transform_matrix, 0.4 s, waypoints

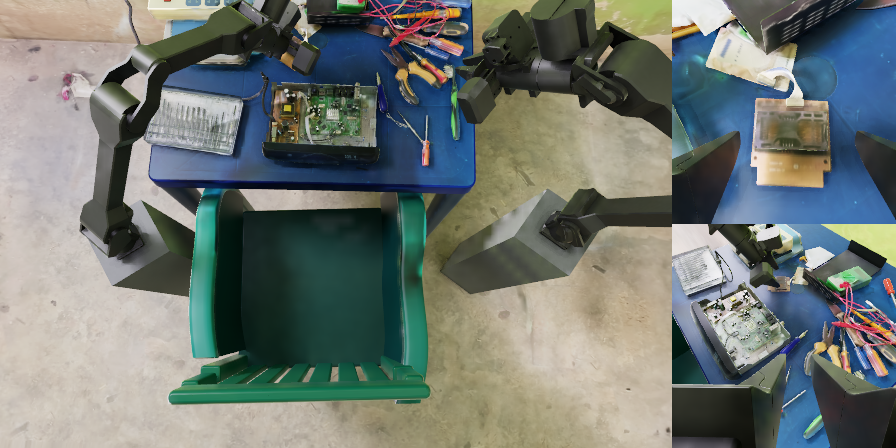R 228 -209 279, 50 57 -66, 75 -66 1, 17. L 445 104 43, 46 -33 -82, -59 -81 0, 79. Camera -176 10 897, 22 0 -98, -2 -100 -1
right matrix: 0.426 0.754 0.500 0.228 0.498 -0.656 0.567 -0.209 0.755 0.008 -0.655 0.279; gripper: 0.017
left matrix: 0.665 -0.591 0.457 0.445 -0.488 -0.807 -0.334 0.104 0.566 -0.001 -0.825 0.043; gripper: 0.079

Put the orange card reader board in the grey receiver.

right matrix: 0.426 0.754 0.500 0.228 0.498 -0.657 0.566 -0.209 0.755 0.007 -0.655 0.279
left matrix: 0.656 -0.605 0.452 0.455 -0.499 -0.796 -0.343 0.097 0.567 0.000 -0.824 0.015; gripper: 0.080
